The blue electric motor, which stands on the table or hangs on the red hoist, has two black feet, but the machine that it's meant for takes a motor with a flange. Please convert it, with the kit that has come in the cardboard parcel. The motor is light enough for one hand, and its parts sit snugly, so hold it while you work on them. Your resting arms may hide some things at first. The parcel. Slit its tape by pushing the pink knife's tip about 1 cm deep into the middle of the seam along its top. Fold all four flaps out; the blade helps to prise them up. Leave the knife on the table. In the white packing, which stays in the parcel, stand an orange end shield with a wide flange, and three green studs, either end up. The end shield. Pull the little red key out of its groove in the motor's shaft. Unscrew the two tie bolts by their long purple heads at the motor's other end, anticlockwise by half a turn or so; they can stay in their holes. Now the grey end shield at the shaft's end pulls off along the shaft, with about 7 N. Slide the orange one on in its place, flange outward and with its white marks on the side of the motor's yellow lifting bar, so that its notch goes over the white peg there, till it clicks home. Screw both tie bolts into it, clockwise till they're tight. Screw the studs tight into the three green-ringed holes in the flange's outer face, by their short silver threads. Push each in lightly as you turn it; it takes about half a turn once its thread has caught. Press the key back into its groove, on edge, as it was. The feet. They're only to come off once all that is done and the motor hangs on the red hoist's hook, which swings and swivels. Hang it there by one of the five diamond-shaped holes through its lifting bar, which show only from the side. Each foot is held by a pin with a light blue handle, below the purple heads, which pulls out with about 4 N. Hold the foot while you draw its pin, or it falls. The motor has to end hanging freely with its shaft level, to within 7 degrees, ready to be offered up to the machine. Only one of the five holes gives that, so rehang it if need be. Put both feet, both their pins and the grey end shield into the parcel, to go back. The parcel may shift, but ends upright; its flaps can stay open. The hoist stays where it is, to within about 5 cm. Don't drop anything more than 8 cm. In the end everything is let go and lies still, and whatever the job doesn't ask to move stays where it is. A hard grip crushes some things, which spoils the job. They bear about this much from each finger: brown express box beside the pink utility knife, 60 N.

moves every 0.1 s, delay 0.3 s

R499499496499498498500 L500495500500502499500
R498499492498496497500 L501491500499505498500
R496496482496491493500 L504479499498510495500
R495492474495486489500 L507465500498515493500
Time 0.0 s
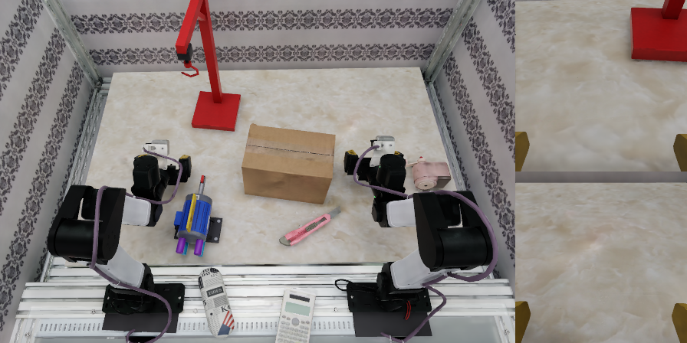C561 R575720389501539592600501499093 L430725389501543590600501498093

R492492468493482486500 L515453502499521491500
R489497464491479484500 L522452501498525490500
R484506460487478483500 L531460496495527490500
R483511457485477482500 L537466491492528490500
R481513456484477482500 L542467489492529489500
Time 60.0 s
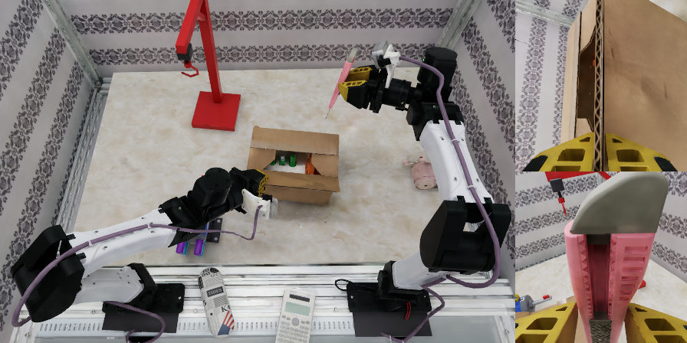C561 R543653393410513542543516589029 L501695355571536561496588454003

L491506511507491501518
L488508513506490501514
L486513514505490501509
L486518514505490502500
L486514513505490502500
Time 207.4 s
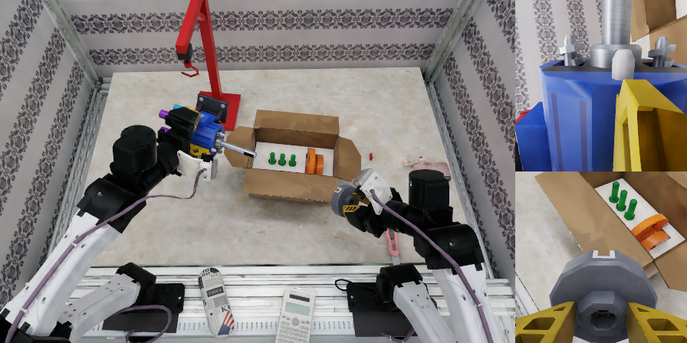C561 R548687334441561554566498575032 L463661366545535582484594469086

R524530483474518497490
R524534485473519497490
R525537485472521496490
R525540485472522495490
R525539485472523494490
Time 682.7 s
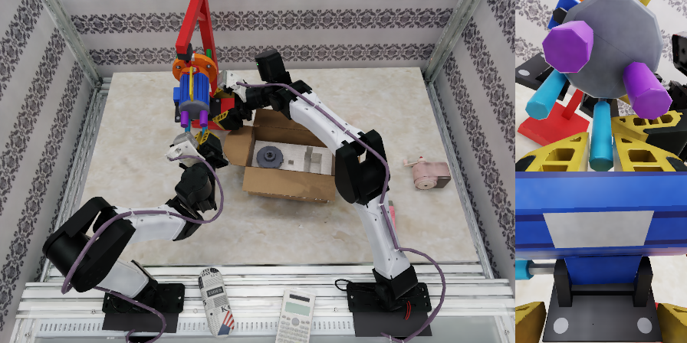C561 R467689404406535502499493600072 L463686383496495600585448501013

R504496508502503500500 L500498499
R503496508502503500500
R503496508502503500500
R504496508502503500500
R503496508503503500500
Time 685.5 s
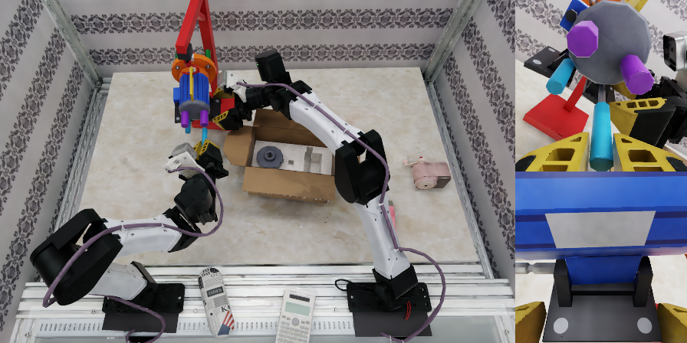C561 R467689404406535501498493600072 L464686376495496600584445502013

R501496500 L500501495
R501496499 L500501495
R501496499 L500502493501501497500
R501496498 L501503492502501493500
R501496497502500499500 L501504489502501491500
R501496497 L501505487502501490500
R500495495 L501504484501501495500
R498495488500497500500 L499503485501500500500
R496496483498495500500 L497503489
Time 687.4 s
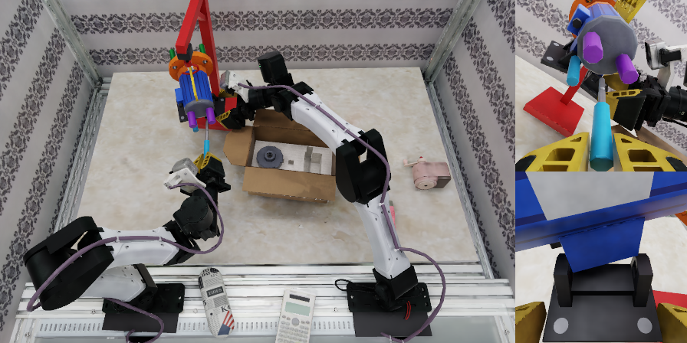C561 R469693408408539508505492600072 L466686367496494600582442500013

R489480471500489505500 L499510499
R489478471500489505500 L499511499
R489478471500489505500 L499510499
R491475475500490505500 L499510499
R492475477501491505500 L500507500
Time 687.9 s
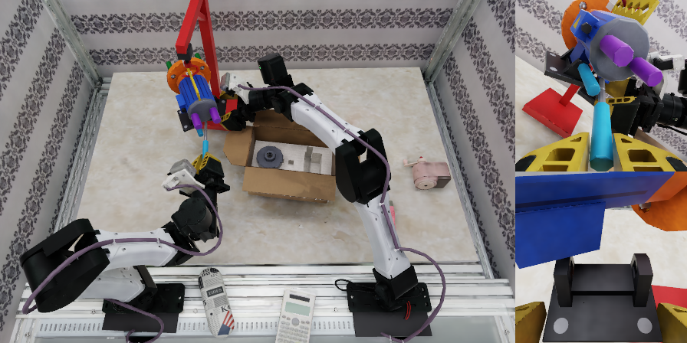C561 R469695408409540508506493600072 L465685366496493600580440500013

R493478481501492504500 L501505500
R496485487501494503500 L501504501
R498490493501496503500 L501503501
R499493498 L501503501
R499495501
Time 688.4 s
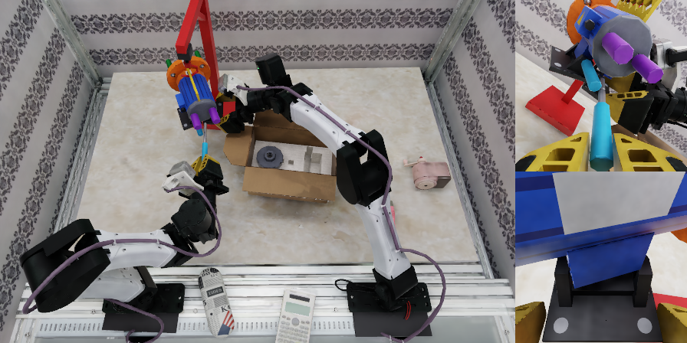C561 R468691403408538502500494600072 L465686365496494600580440500013

R500495502
R500496502
R500496502
R500496502
R500496502
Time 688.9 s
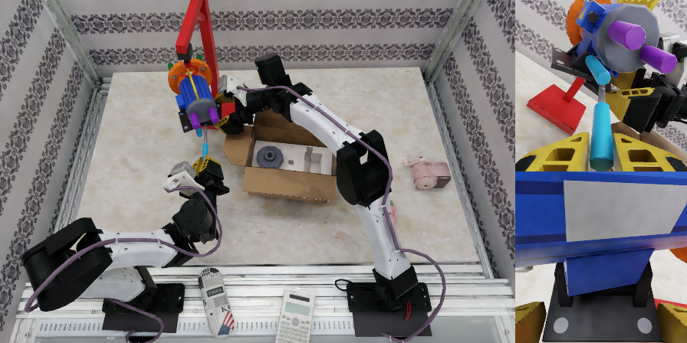C561 R467690401407537499497494600072 L465687366496495600581441501013

R500496502
R500496502
R500496502
R500497502
R500497502
R500497502
R500498502
R500498502 L500500494
R500498502 L500500489
R500499502 L501499479
L499495472
R501502501 L496492473501497498500
R501506501 L492493478501495499500
R502510501 L490495488501494500500
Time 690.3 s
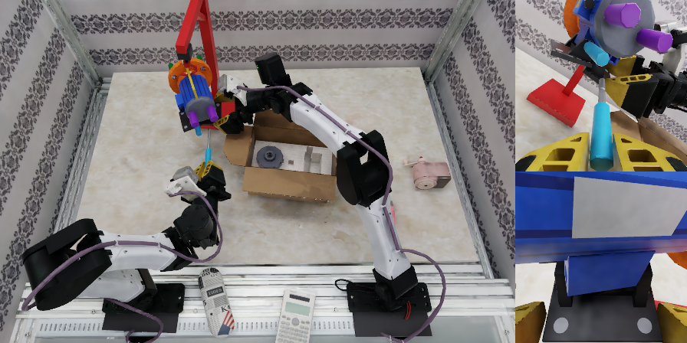C561 R467689401407536500497493600072 L467689362499496600582442498013

R502514500499500499500 L491497494501495501500
R507516500 L492494498501496500500
R512517500497499498500 L495494498
R521516499497499498500 L496495499
R530516501496499497500 L496495499
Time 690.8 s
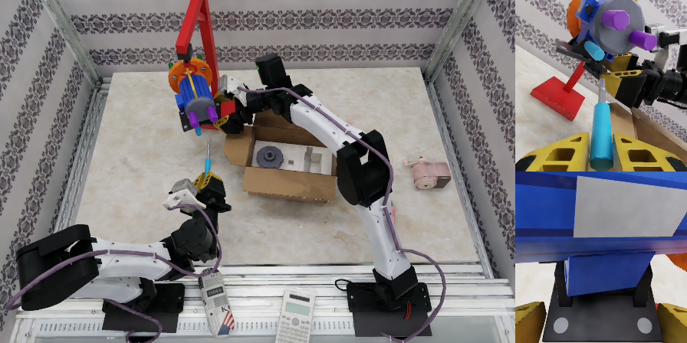C561 R467690401406535500497491600072 L467688355498496600581442499013

R537518503496500496500 L497495499
R539520504495500496500 L498495499
R535521501494500496500 L499497499
R529522498493499495500
R522520495491501495500
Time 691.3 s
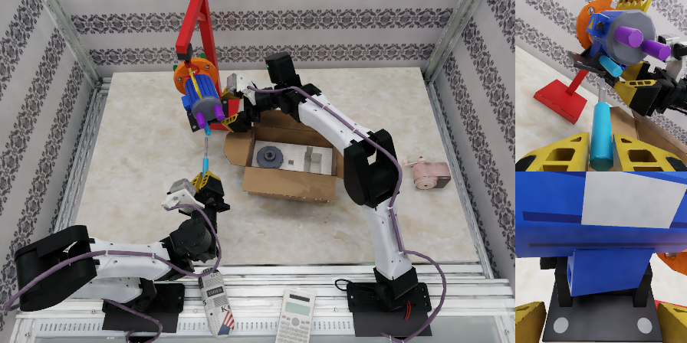C561 R473688402406533501497488599072 L466688355496495600581442500013

R518519492490504494500
R522515491488510493500
R526514494487516492500
R533514498486523491500 L501499500
R538514502486528491500 L502499500499501500500
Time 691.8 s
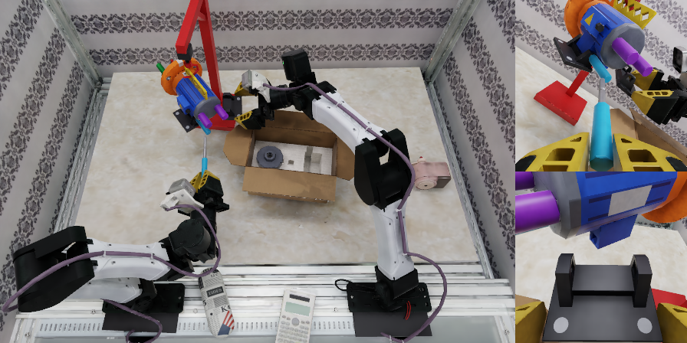C561 R482686402405533503499487599072 L465687355496495600581441501013

R543516503485530490500 L505494499495503502500
R545517503485531490500 L508491499491506504500
R548520502485532490500 L517486500485509505500
R550524500484532489500 L526490501480512509500
R539528504486525490500 L524505501482511512500
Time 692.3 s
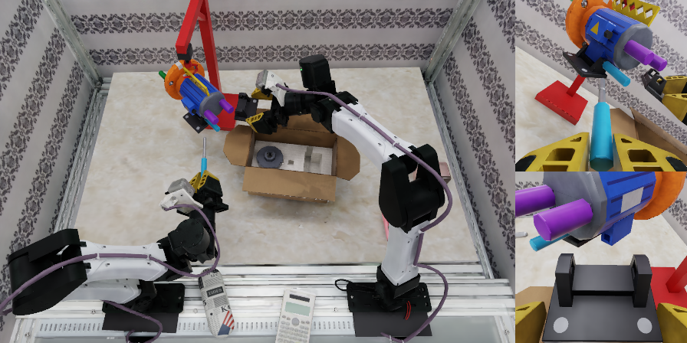C561 R492679396409536520520495598072 L465685354496496600581442501013

R540529502486525490500 L528514501480513514500
R544534498483526490500 L530517502478513515500
R541539497483523490500 L529508503481511510500
R545534495483523490500 L533504504481511508500
R548534492483524489500 L534509505480511509500
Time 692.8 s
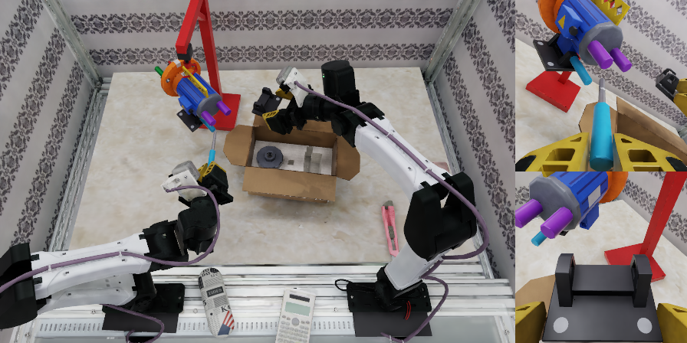C561 R505673393418540542545500589072 L472677355505511599584446502013

R544539492482523489500 L531508505482510508500
R547538489481524489500 L533507507481509507500
R549538489481525489500 L535507507480510507500
R548541490481523488500 L534507508482508506500
R550540488481524488500 L535509508481509506500
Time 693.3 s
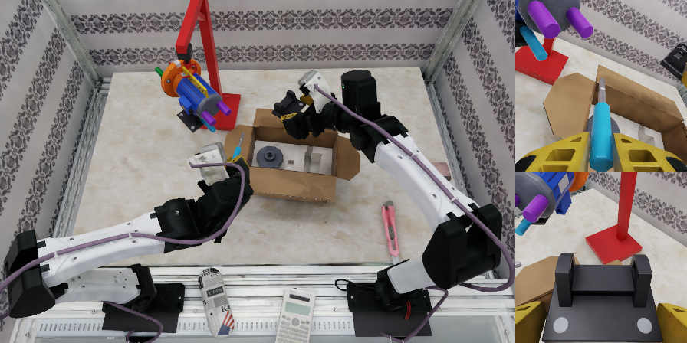C561 R517670388429544556563504577072 L485675356517532593589455499013

R552540486480525488500 L536511508480509507500
R549542486480523489500 L533510508482508506500
R552541484480524489500 L534512508481508506500
R553540483480525489500 L533516507480509507500
R549541484480523489500 L531515508482508507500
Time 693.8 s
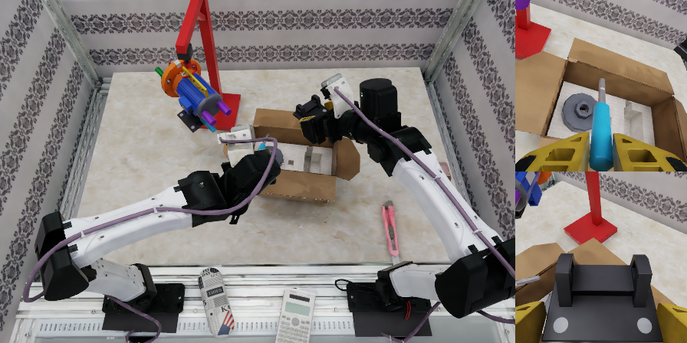C561 R531668382444549566579507562072 L500674360524550583592462497013

R551539483480524489500 L530519507481509508500
R554539482479525488500 L529521506480510509500
R550539483479523489500 L525520506482509508500
R552535481480524489500 L523525505481510509500
R550530481481523489500 L519528503480510510500
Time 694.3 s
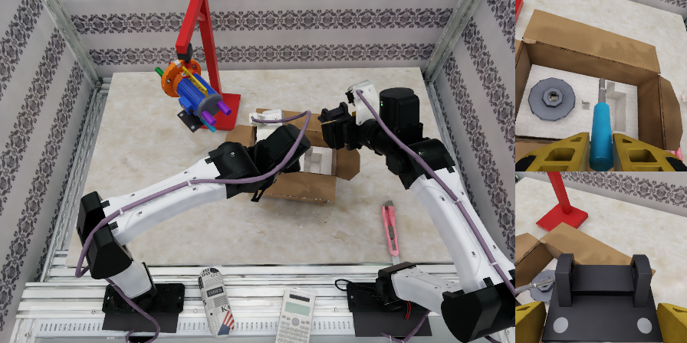C561 R544667376460555573590509542072 L513676364528566569594467494013

R548526482482522490500 L518527503482509509500
R544523483483520490500 L512528501483508509500
R539520485485518491500 L507528498484508509500
R535519486485517491500 L505525499486507507500
R532519488486515491500 L503523500487506506500
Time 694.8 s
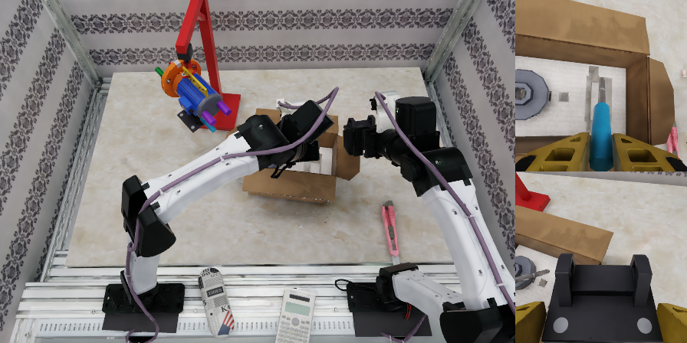C561 R558670371479564574597509521072 L523680367529579553595472490013

R529519490487513492500 L502522500489504506500
R526520491487512492500 L502519501491503505500
R524519491487511492500 L502519501491503505500
R523517491488511492500 L500519501491503505500
R524517491488511492500 L501520502491503504500
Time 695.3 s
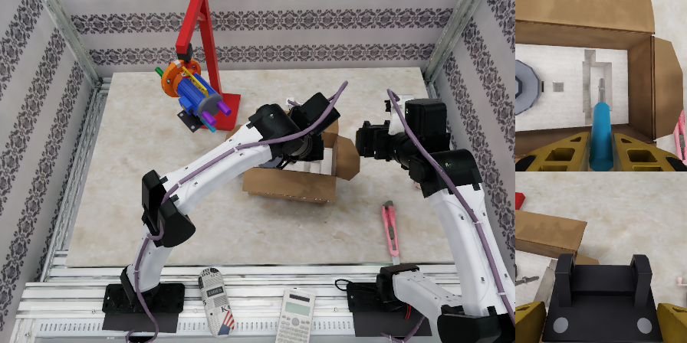C561 R565669368489568573599508508072 L526684367528586542596476486013

R525517491488511492500 L499520502492502504500
R522517492488509493500 L499519501493502504500
R519517494489508493500 L500516501494501503500
R516518494489507493500 L500513502495501503500
R515518494489506493500 L500513502495500502500
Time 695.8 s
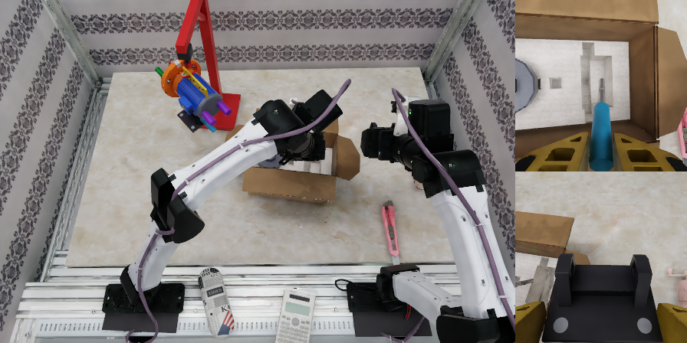C561 R569669366494569572600507502072 L527686367527589536596477484013

R515518494489506493500 L499513502496500502500
R515518495489506493500 L498513502496500502500
R513517496490505494500 L499509501497500502500
R510515497491504495500 L500507500
R506511497494502497500 L500503499
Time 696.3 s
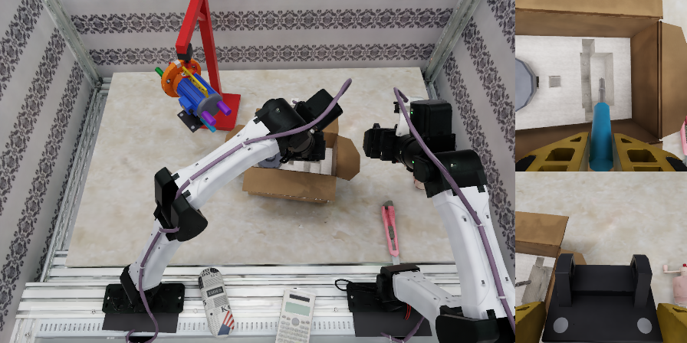C561 R570670365496570571600506500072 L527688367527590534596478484013

R503506498496501498500 L500497499
L500494500
L500495500
L500495500
L500495500
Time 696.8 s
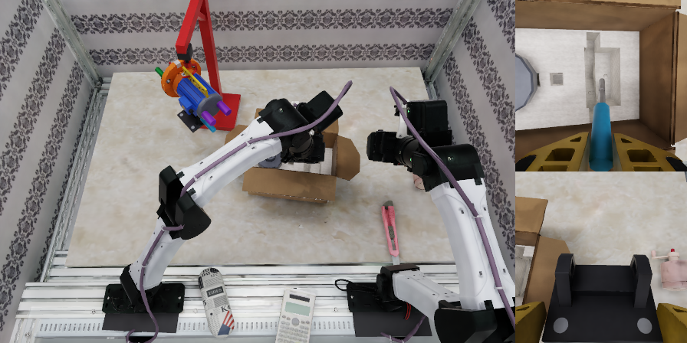C561 R573674364503576565600500495072 L527691367524592531597480484013

L500495500
L500495500
L500495500
L500495500
L500495500
L500495500
L500496500
L500496500
L500496500
L500496500
L500496500
L500496500
L501497500
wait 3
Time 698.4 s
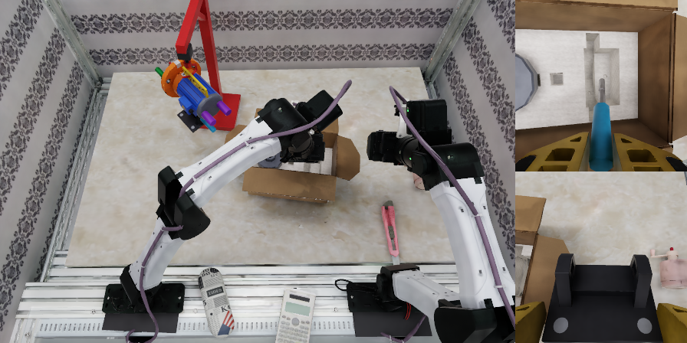C561 R573674364503576564600500495072 L526691367525592531597479484013

hold
hold
L500502501
L499503500
L499503500
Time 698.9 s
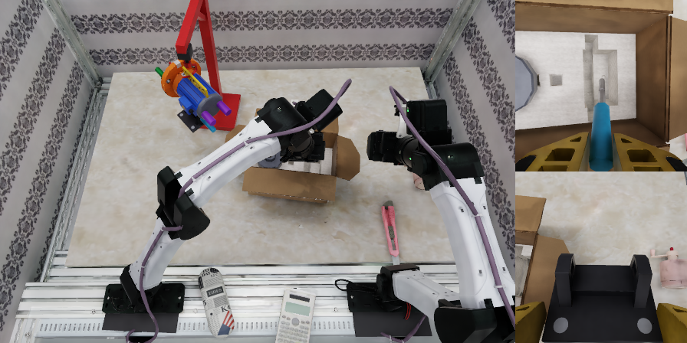C561 R573674364503576564600500495072 L527690367525591532596479484013

L500503500
L501507502
L502512504
L506522508
L509532511
L508529510
L509530512
L509530513
L508534513500500500500
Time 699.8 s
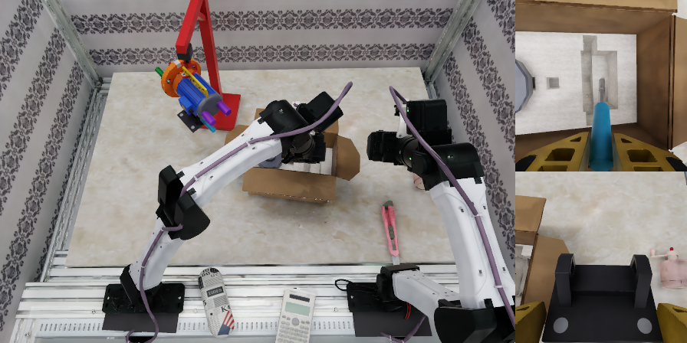C561 R573674364503576564600500495072 L528693368525591532596479484013

L507536512
L506533511
L507527511
L506525509
L504528508
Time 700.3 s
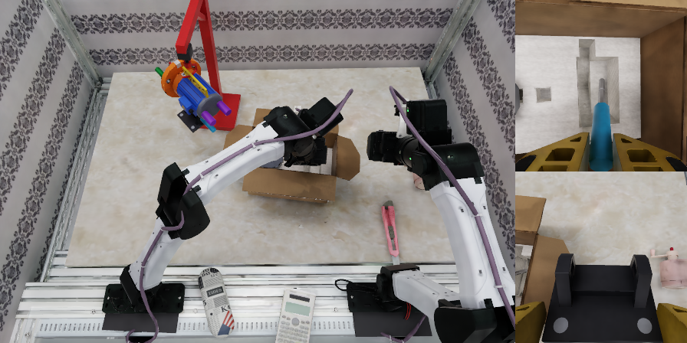C561 R573674364503576564600500495072 L530699370526591533596478484013

L504531507498500503500
L503533507498500504500
L503533507497500504500
L502534507497500504500
L501533506497500504500
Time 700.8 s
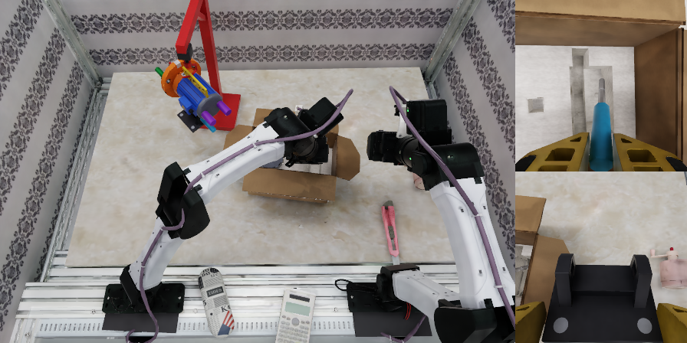C561 R573674364503576564600500495072 L531699372529589535596476484013

L501529505498500504500
L501529504497500504500
L501528504497500504500
L500528504497500504500
L500525503497500504500
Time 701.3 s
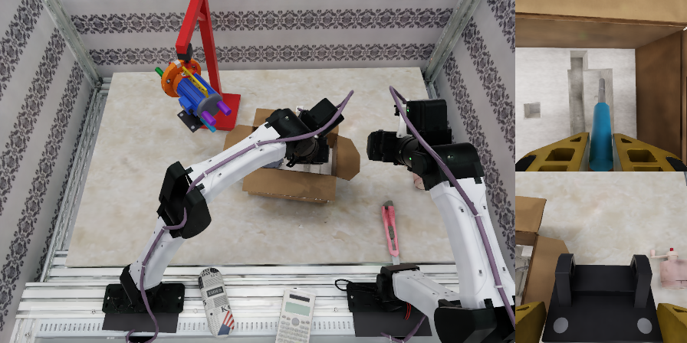C561 R573674364503576565600500495072 L532701373529589535596476484013

L499516502
L500506501
hold
hold
hold
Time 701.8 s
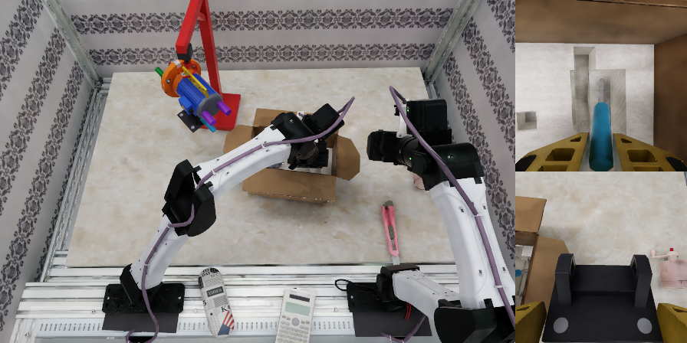C561 R573674365503576565600500495072 L532708374525591532597479484013

hold
L499500499500500500514
L500500499500500500511
L500499499500500500506
L500497500
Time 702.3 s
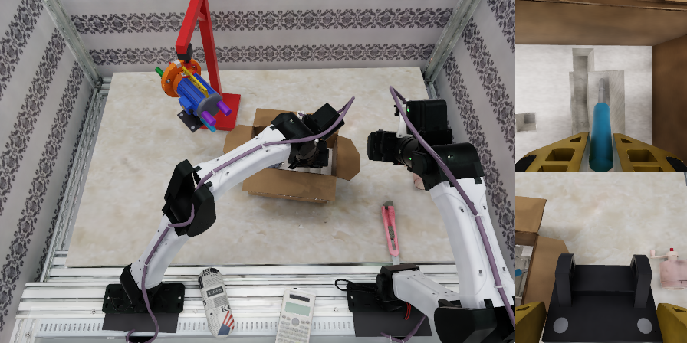C561 R573674365503576565600500495072 L532708374525591532596479484015

L500497500
L500497500
L500497500
L500497500
L500497500
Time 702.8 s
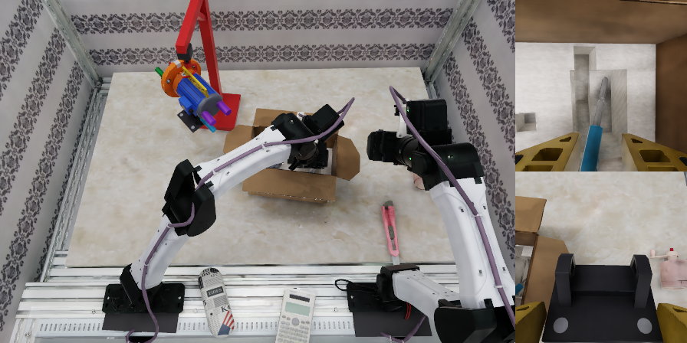C561 R573674365503576565600500495072 L532709374525591532597479484024

L500497500
L501497500
L500497500
L500497500
L500497500
L500497500
L500497500
L500497500
L500497500
L500497500
L500498500
L500497500
L500498500
L500498500
L500498500
L500498500
L500498500
L500498500
L500498500
L500498500
L500498500
hold
L499493498
L498488497
L495477493500500499500
L491468489500499499500
L486462486501497496500
L483458485503494493500
R498500500 L478462485505490488500
R497501501 L476472488506486485500
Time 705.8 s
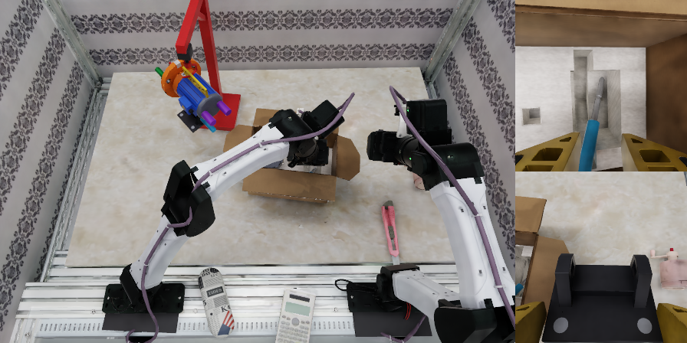C561 R573674365503576565600500495072 L532705374526591533596478484024

R485505505498501501500 L475481494508483482500
R473509509496501501500 L477483500510481479500
R463512513495502501500 L479486504510482479500
R464512514495506500500 L480486508511483480500
R467510514496508500500 L481487511511484481500
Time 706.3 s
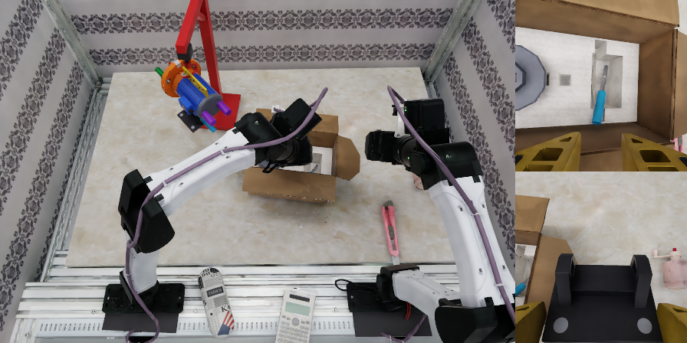C561 R570674365501577564600501497072 L520689366535585540593465492024

R480505510498509499500 L487492511508487486500
R481505509498509499500 L485494510508487486500
R478506510497509499500 L481496509508487486500
R469508512495508499500 L473499507508486486500
R478510507495507498500 L479495508507488487500
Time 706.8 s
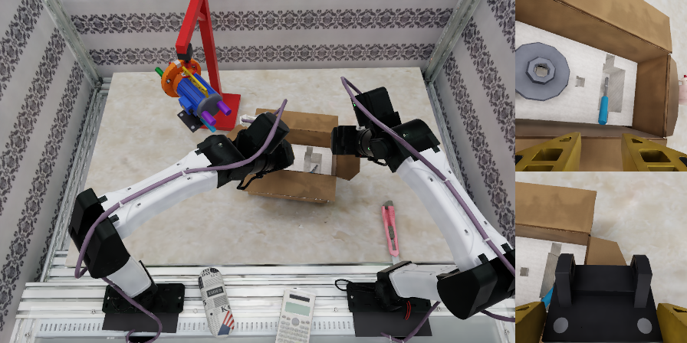C561 R554679370498582558600503499072 L511686364542574552587450501024

R480513504493507497500 L480493509508488486500
R480514503493508496500 L478496508508487486500
R472515506492507496500 L471501506508486485500
R481517501492506495500 L477499507507488488500
R485522499491507494500 L475497508508487486500
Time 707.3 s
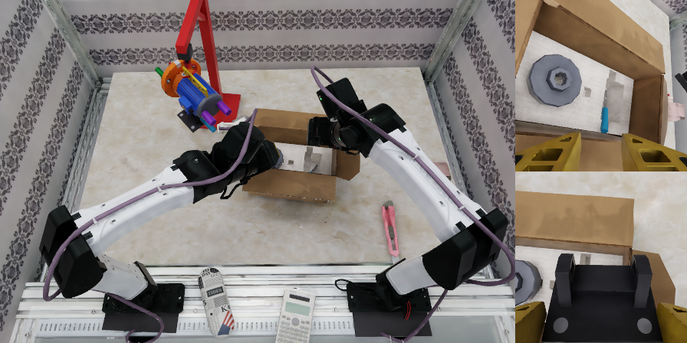C561 R540681377498583555600506495072 L502684364546564562578438506024

R486524499490507494500 L471498509508487484500
R482525501490506494500 L467502507508486484500
R487526498490505494500 L463501507509485482506
R494525494490505494500 L463499507510485481506
R501519492492505494500 L468499507509487483500
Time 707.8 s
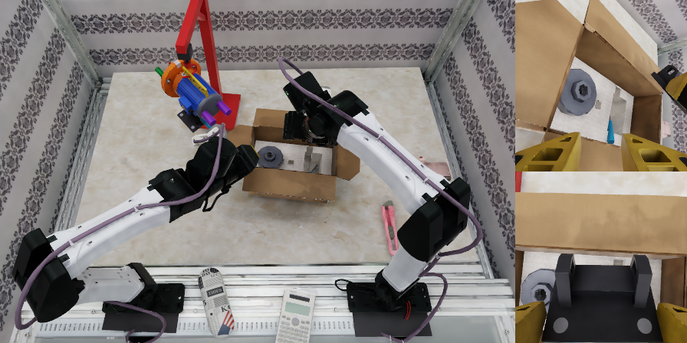C561 R526686382498587550599507491072 L490686364546554571568428511024

R504513491493504495500 L467499508509486482500
R507511489494502495500 L465499509510486480500
R508509488494502494500 L470501508509488483500
R508509488494501494500 L469501508510488481500
R508509488494501494500 L470498508511488479500
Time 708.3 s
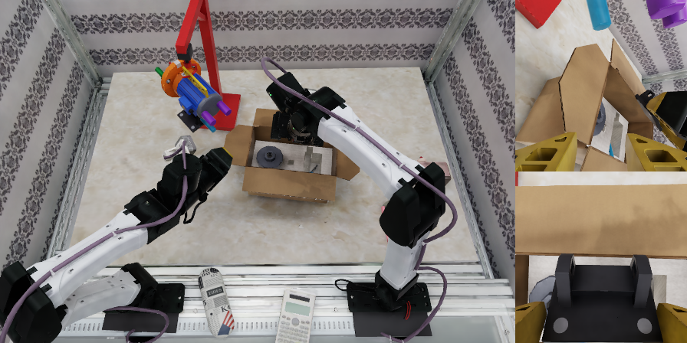C561 R521691384500589546599507488072 L475687365542539582553416513029

R508509488494501494500 L465501510512486477500
R507508490495501495500 L466499510513486475500
R506506493497501496500 L472495512514487474500
R505504496498501497500 L475492513515487474500
R504502498 L482489518515487475500
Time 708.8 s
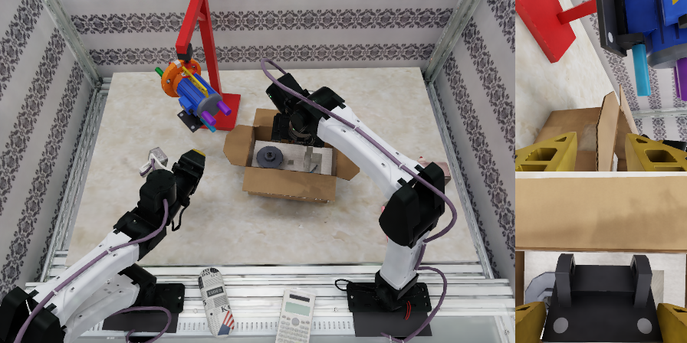C561 R522692383501590543599505487072 L460691368530525592534407514029

R503502500 L485489521514488476500
R502501501 L488487522513489480500
L489485519512491484500
L492485515510494488500
L494484513509495491500
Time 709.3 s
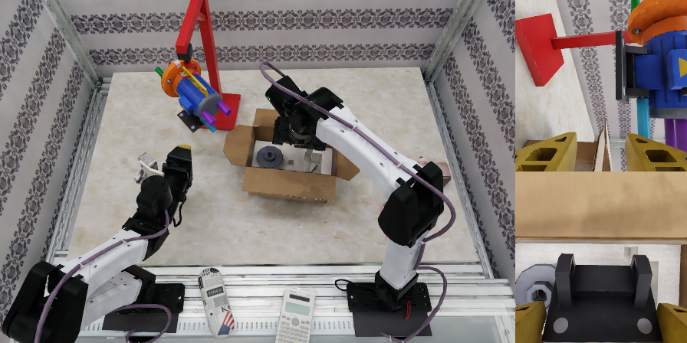C561 R523693381504591540599502486072 L452693375520510598510401508029

L496484513508496492500
L497485512507497493500
L497488512506497494500
L498490511505498495500
L499492511504498496500
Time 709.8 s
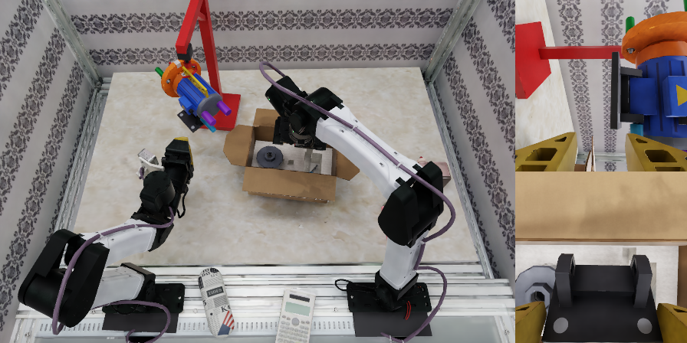C561 R523693381505591541599501486072 L451692381515504599502400503029

L499492508504499496500
L500493505504499496500
L500494503504499496500
L500495502503500496500
L500495502503500496500
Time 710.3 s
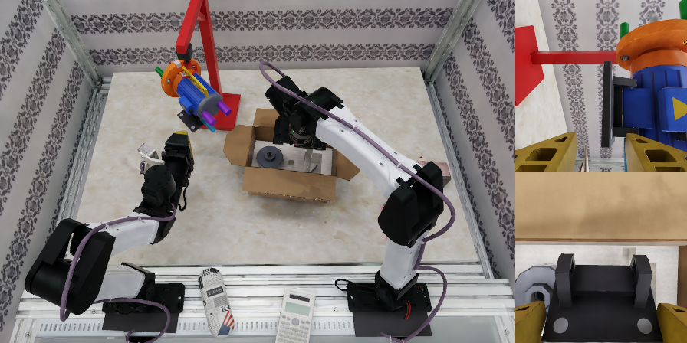C561 R523693381505591541599501486072 L450691384513502599500400502029

L500495502503500496500
L500496501503500497500
L500496501502500498500
L500496500
hold
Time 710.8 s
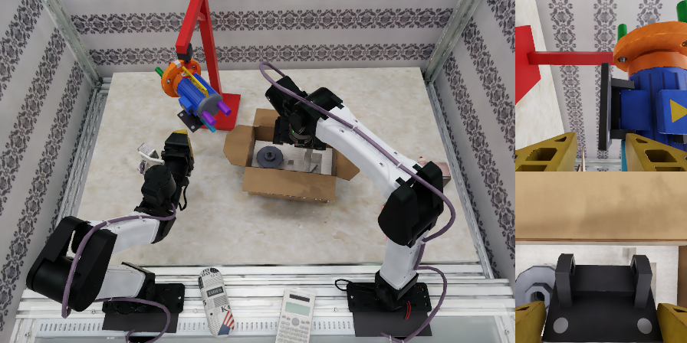C561 R523693381505591541599501486072 L450690385513500599499400500029

hold
hold
hold
R499506500
R499511500
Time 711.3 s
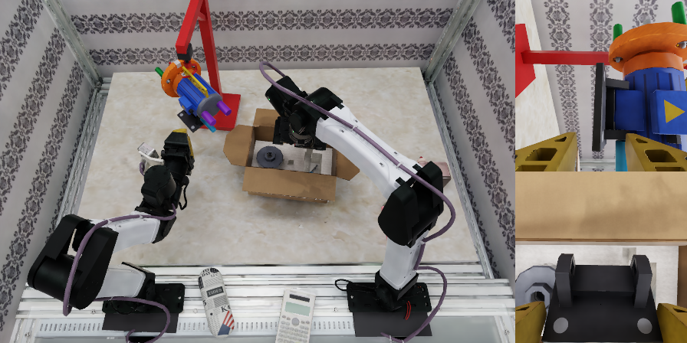C561 R523693381505591541599501486072 L451689385513498599497400499029

R498520500
R497523501
R496516502
R495512504503500502500
R494508505504500503500
R496509503503500502500
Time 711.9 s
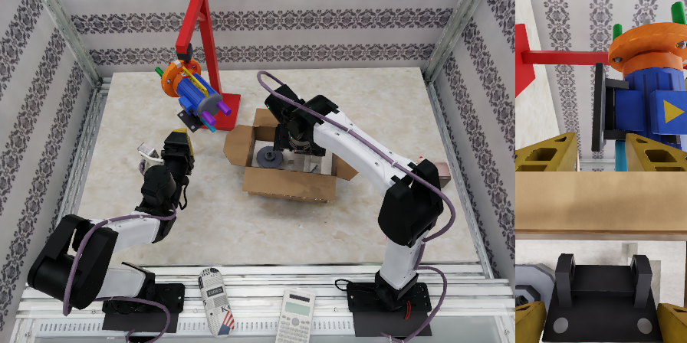C561 R524701380507592538599499486072 L451689385513498599497400499029

R497508502502500502500
R497505503503500502500
R497505503503500502500
R497505502
R497503502
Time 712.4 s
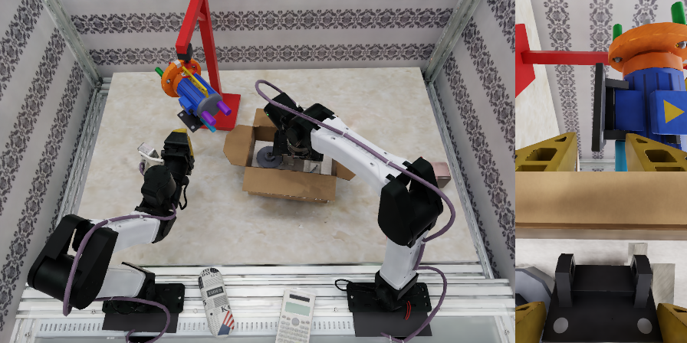C561 R523706381506592539599499486072 L451689385513498599497400499029

R497502502
R498500502502500501514
R498499501501500501512
R499498501501500501507
hold
